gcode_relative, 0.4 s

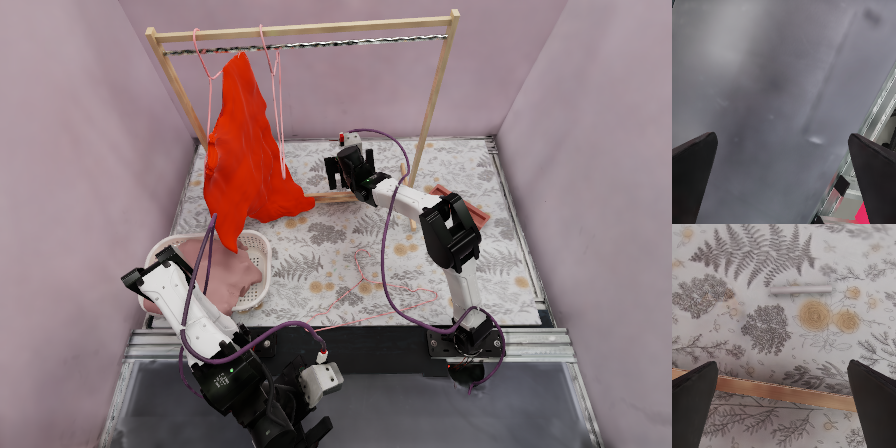R 499 1 120, 84 17 -52, 22 -98 3, 92. L -179 97 189, -3 -58 -82, -84 -43 34, 93. Camera -190 25 961, 51 2 -86, 0 -100 -2

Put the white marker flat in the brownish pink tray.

T1 G91 G1 X24.5 Y-6.4 Z-21.4 A-0.9 B4.3 C0.2 S92.6
